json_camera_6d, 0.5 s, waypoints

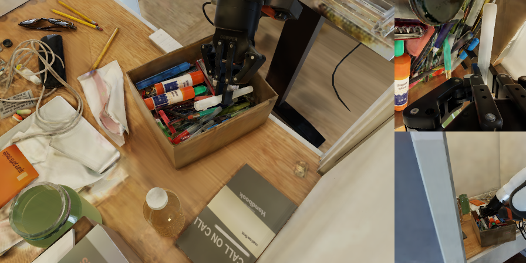R 48 -65 532, -13 93 33, 66 33 -67, 13. Camera 572, 0 -45 -89
{"arm": {"position": [0.048, -0.065, 0.532], "rotation": [0.737, -0.132, 0.663, 0.662, 0.335, -0.670], "gripper": 0.013}}

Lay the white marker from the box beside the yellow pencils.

{"arm": {"position": [0.007, -0.132, 0.517], "rotation": [0.859, -0.078, 0.505, 0.469, 0.516, -0.717], "gripper": 0.000}}
